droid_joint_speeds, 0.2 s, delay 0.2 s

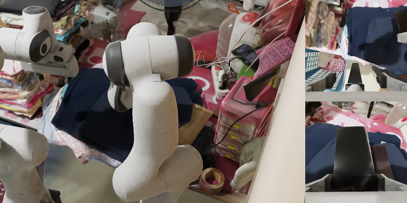R joints 35 7 -15 -149 -15 175 65, 470 -50 161, 33 6 -94, 25 -97 3, 75. L joints 0 -39 0 -159 -1 119 44, 326 225 313, -1 -1 -100, 2 -100 1, 78. Camera -580 -341 1228, 68 15 -72, 22 -98 0

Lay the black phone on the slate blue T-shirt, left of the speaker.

[0.05, 0.27, 0.06, 0.07, -0.01, 0.20, -0.04, 0.18, 0.00, 0.00, 0.00, 0.00, 0.00, 0.00, 0.00, 0.00]
